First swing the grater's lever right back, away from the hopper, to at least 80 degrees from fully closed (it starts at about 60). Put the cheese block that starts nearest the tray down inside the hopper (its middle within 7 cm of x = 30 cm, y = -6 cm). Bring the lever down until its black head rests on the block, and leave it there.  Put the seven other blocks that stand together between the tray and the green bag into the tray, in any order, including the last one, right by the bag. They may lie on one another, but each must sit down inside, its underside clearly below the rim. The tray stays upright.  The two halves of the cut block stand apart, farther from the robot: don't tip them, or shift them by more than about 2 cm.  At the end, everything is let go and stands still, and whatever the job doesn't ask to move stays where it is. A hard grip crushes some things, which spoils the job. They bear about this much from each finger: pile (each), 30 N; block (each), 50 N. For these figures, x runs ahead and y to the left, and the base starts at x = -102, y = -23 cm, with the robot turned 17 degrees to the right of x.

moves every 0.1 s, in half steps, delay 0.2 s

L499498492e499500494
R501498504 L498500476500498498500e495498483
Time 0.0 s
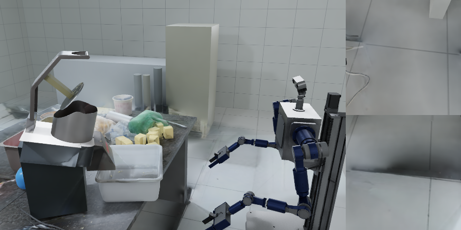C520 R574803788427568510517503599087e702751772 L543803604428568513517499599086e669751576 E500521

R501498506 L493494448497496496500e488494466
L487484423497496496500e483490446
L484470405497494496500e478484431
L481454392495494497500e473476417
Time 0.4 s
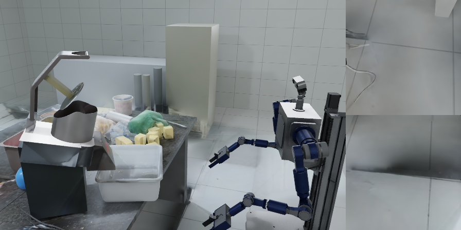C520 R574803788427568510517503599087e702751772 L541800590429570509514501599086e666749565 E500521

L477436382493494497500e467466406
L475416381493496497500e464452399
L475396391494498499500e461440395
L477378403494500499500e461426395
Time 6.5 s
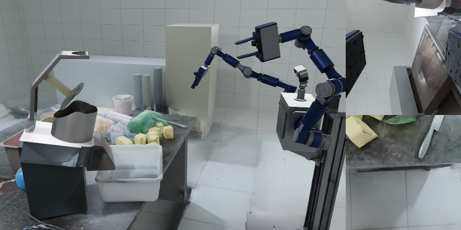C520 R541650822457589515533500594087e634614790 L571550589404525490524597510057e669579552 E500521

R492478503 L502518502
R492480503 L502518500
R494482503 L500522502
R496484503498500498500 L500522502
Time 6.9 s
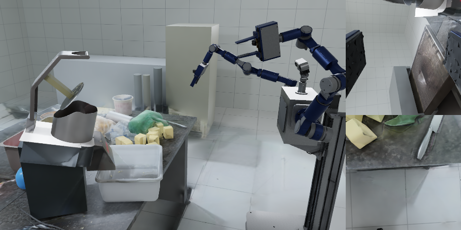C520 R539647823458590515534500594087e633608789 L571550589404525490524597511057e669573546 E500521

R494488503e494472503 L502524502e491482463
R494486503 L502514502
R496486503 L500514500
R496490503 L500518500
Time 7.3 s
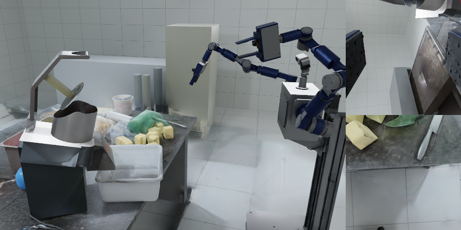C520 R538645823459590515534500594087e632603790 L571549590403524491523597511057e668570542 E500521

R498488502 L500512500
R498492500 L500514502
R496492501 L500512500e496480478
R496488503500500498500 L500506500
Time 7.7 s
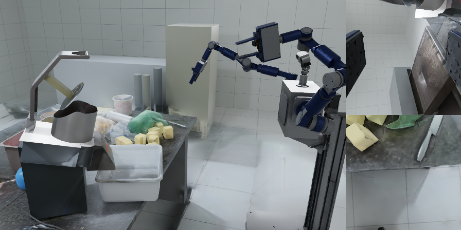C520 R538643824459590515534500594087e632600790 L571552590404525490523597510057e668567540 E500521

R497490505e493480495 L500506500
R496490503e494488491
R498492500 L500512500
R496490501 L500512502
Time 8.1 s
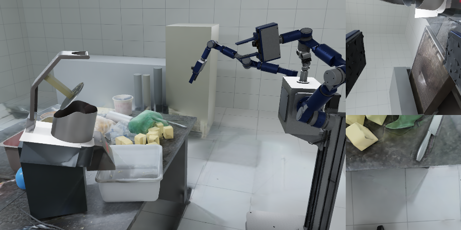C520 R537642824460590514534500594087e631597791 L571551589404524490523597510057e667564538 E500521

R496490503 L500506502
R498494500 L500506500
R498496500 L500506500
L500506500
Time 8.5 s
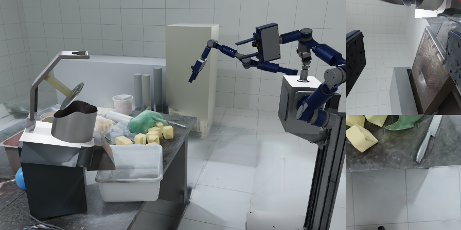C520 R537641824459590514534500594087e631596790 L571551590403524490523597510057e667563537 E500521

hold
hold
hold
hold
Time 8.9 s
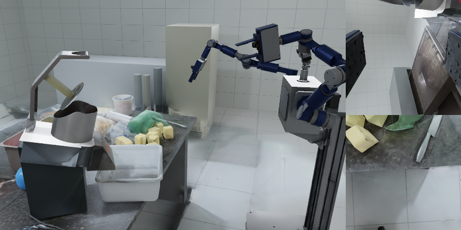C520 R537640824459590514534500594087e631596790 L571552590403524490523597510057e667563537 E505526

R500498500500500500500 E565581
E565581
E522534
hold
hold
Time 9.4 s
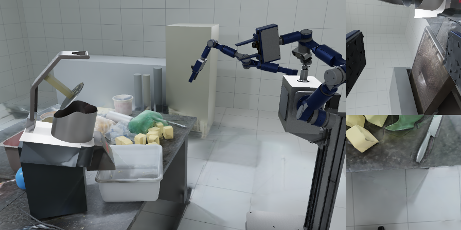C520 R537640824459590514534500594087e631596790 L571552590403524490523597510057e667564537 E513536

hold
B505501500
B510502500
B514504499
B517505498
B518506498
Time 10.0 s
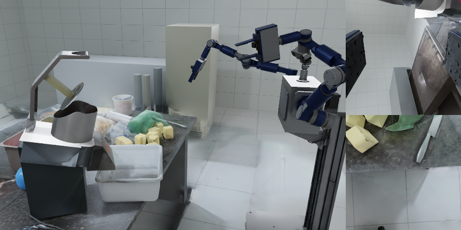C520 R535640825459590514534500594087e629596790 L570552590403524490523597510057e666564537 E513537

B518506498
B518505499
B518505498
B518505498
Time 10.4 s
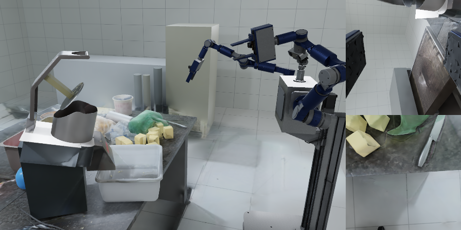C520 R531640824459590514534500594087e625596790 L565552589403524490523597510057e661564537 E513537

B518506498
B518506498
B518506498
B518506498
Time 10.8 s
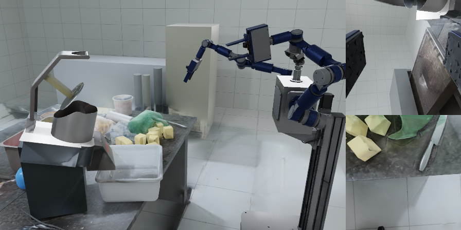C520 R526640825459590515534500594087e620596790 L559552590403524491523597510057e655564536 E513537

B518505498
B518505498
B518505498
B517506498
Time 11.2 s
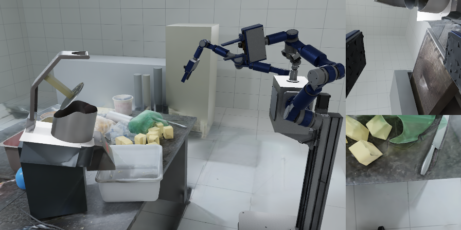C520 R522640825459590515535500594087e616596789 L554552590403524491523597510057e650564536 E513537

B517506498
B517506498
B518506498
B518505498
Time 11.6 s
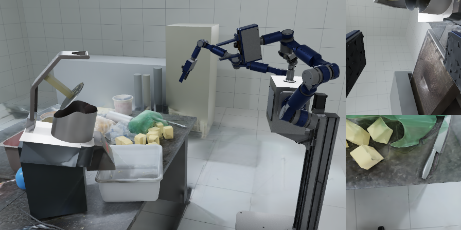C520 R518640825459590515535500594087e611596789 L549552590403524492523597510057e644564536 E513537

B518505498
B518505498
B518506498
B518506498
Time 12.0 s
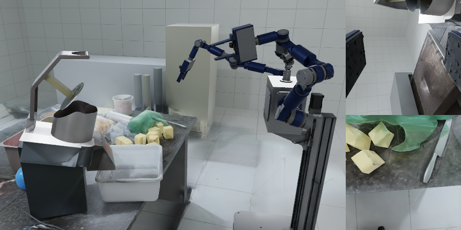C520 R514640825459590515535500594087e607596789 L544552590403524492523597510057e639564536 E513537

B518506498
B518506498
B518506498
B518505498
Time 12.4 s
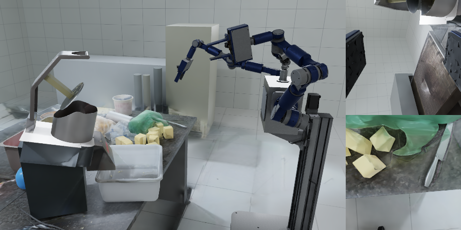C520 R509640826460590515536500593087e602596789 L539552590403524492523597510057e633564535 E513537

B518505498
B518505498
B518506498
B518506498
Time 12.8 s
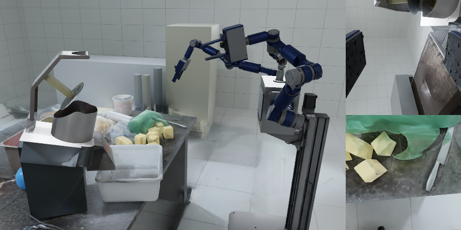C520 R504640826460590515536500593087e597596789 L533552590403524493523597510057e627564535 E513537

B518506498
B518506498
B518505498
B517505498
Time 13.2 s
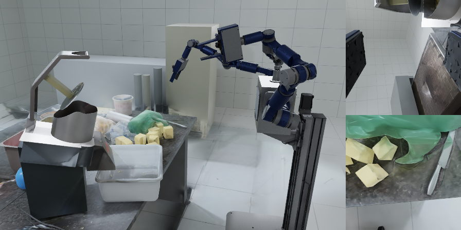C520 R500640826460590516537500593087e593596789 L527552591403524493524597510057e622564535 E513537

B517505497
B517506497
B518506498
B518506498
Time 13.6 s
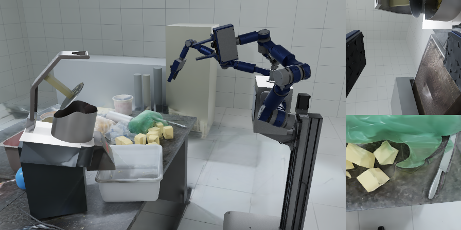C520 R496640827460590516537500593087e589596789 L523552591403524494524597510057e617564535 E513537

B518506498
B518505498
B518505498
B518505498
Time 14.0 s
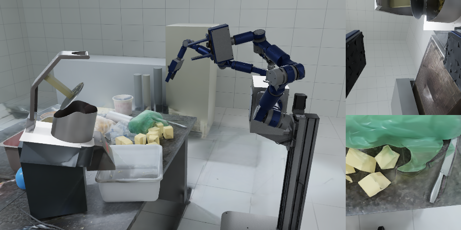C520 R492640827460590516537500593087e585596789 L518552591403524494524597509057e612564535 E513537

B518506498
B518506498
B518506498
B518506498
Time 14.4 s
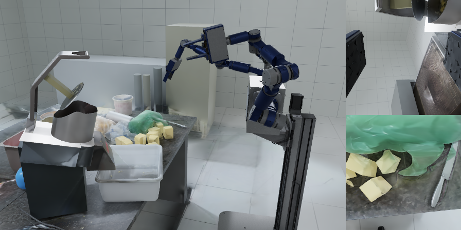C520 R488640828460590516538500593087e580596789 L512552592403524494524597509057e606564535 E513537

B518506498
B518506498
B518505498
B518505498
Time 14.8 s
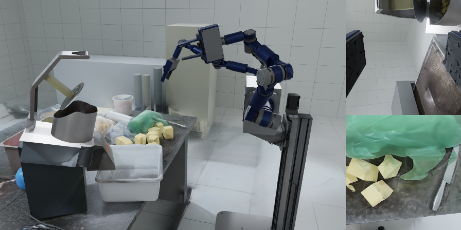C520 R483640828460590516538500592087e575596789 L506552592403524495524597509057e600564535 E513537

B517505498
B517506498
B517506498
B518506498
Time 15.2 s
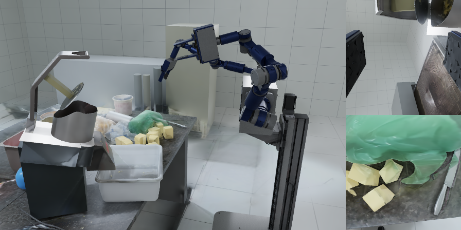C520 R479640829460590516538500592087e571596789 L502552592403524495524597509057e595564535 E513537

B518506498
B518505498
B518505498
B518505498
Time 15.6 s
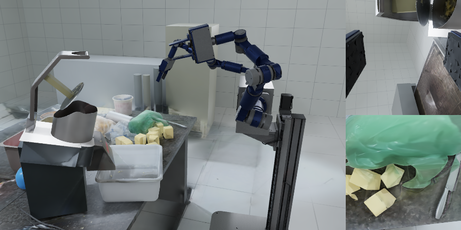C520 R475640829460590517539500592087e567596789 L497552592403524495524597509057e590564535 E513537

B518506498
B518506498
B518506498
B518506498
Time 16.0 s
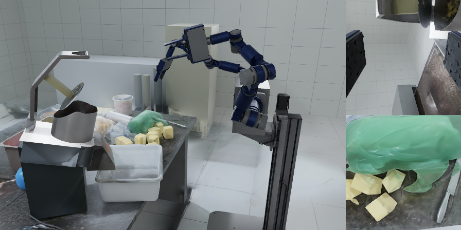C520 R471640829460590517539500592087e562596790 L491552593403524496524597509057e584564535 E513537

B518506498
B518506498
B518505498
B518505498
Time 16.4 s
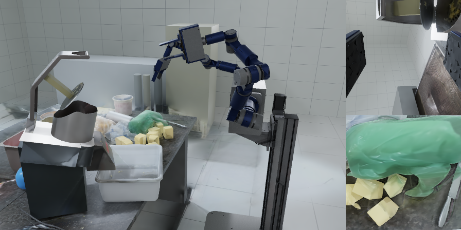C520 R466640830460590517539500592087e558596790 L486552593403524496524597509057e579564535 E513537

B517505498
B517506498
B517506497
B518506497
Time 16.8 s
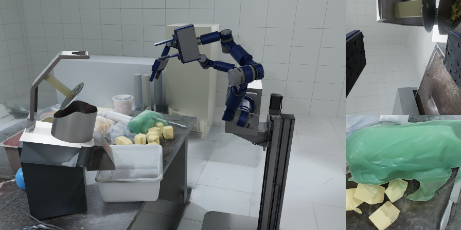C520 R462640830460590517540500592087e553596790 L481552594403524497524597509057e573564535 E513537

B518506498
B518505498
B518505498
B518505498
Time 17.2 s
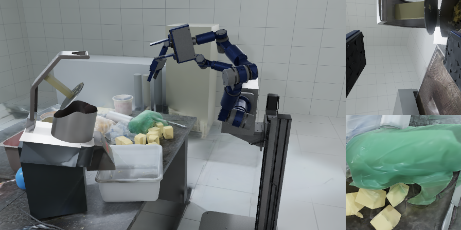C520 R457640831460590517540500592087e549596790 L475552594403524497524597509057e567564535 E513537

B518506498
B518506498
B518506498
B518506498
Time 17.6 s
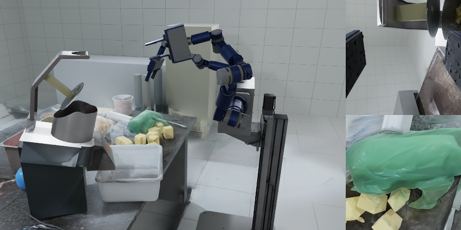C520 R454640832460590517541500591087e545596790 L471552595403524497524597509057e563564535 E513537

B518506498
B518506498
B518505498
B517505498
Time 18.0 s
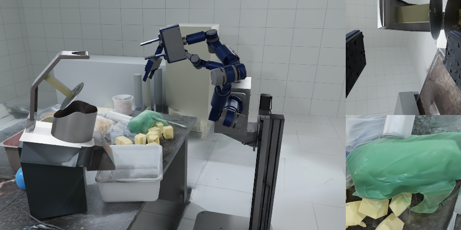C520 R449640832460590518541500591087e540596790 L465552595403524498524597509057e557564535 E513537

B517505498
B517506498
B518506498
B518506498
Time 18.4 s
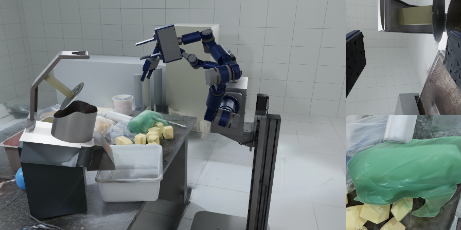C520 R445640833461590518541500591087e536596791 L460552596403524498524597508057e552564535 E513537

B518506498
B518505498
B518505498
B518505498
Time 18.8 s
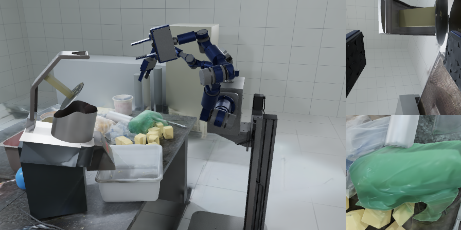C520 R441640833461590518542500591087e531596791 L455552596403524499524597508057e546564536 E513537

B518506498
B518506498
B518506498
B518506498
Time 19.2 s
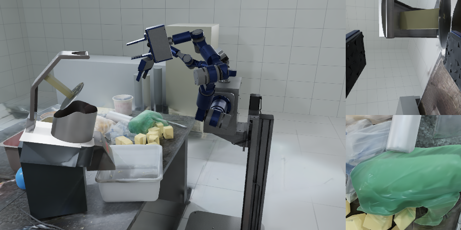C520 R436640834461590518542500591087e527596791 L450552597403524499524597508057e541564536 E513537

B518506498
B518506497
B517505497
B517505498
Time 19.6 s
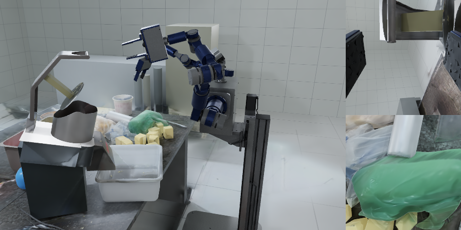C520 R432640834461590518542500591087e522596791 L444552597403524499524597508057e535564536 E513537

B517505498
B518506498
B518506498
B518506498
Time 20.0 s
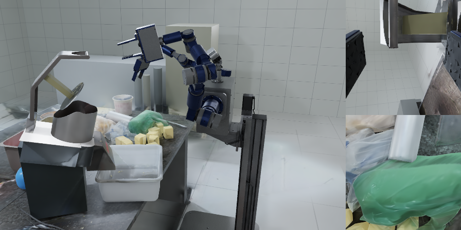C520 R428640835461590518543500590087e518596792 L439552598403524500524597508057e530564536 E513537

B518506498
B518506498
B518506498
B518505498
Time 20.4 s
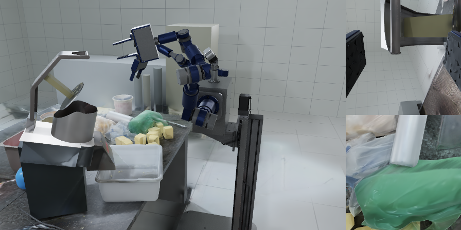C520 R424640836461590518543500590087e514596792 L434552599403524500524597508057e524564537 E513537

B518505498
B518505498
B518506498
B518506498
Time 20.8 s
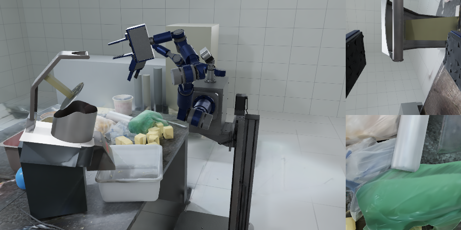C520 R419640837461590519544500590087e509596792 L429552599403524500524597508057e519564537 E513537

B517506498
B513504498
B508503499
hold
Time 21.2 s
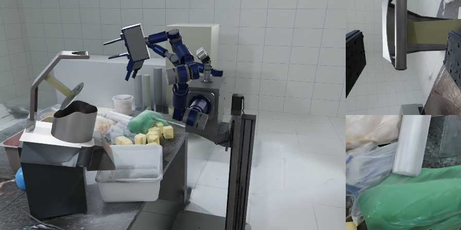C520 R415640837461590519544500590087e505596793 L424552600403524501524597508057e514564537 E513537

hold
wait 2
L470502502e484500501
L406514505e448502507
L362532508500502500500e424506510
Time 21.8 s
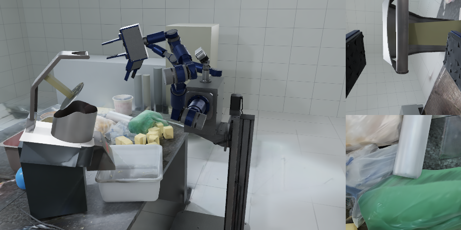C520 R415640837461590519544500590087e504596793 L421552600403523501523597507057e510564538 E513537

L388536506e440508507
L452518503e474502506
L492502500
hold
